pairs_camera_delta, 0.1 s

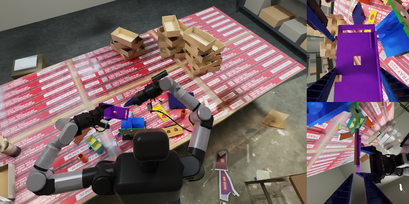R -167 20 1074, -82 49 29, -7 43 -90, 24. L -256 60 1098, 68 -21 70, -18 88 44, 86. Camera 1220, -3 -55 -83

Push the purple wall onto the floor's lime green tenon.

R: position x=-13 y=+9 z=+5 rotation rx=+0.0 ry=+0.4 rz=-0.4 grip=-1 | L: position x=+0 y=+0 z=+0 grip=-40
